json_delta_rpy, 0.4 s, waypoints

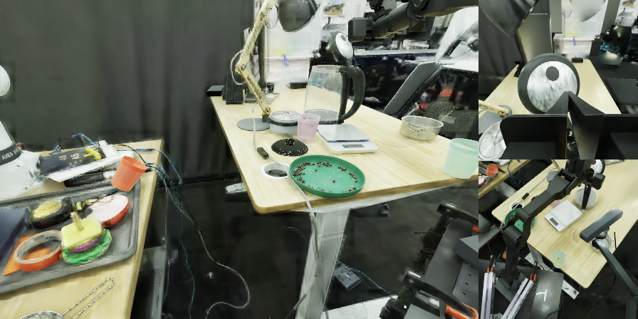R 602 -15 320, 95 3 -30, 3 -100 1, 0. Camera -156 554 337, 86 -18 -48, -21 -98 -2

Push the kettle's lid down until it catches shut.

{"arm": {"position": {"x": 35.6, "y": 23.1, "z": -20.0}, "rotation": {"roll": -0.2, "pitch": 0.6, "yaw": 0.1}}}
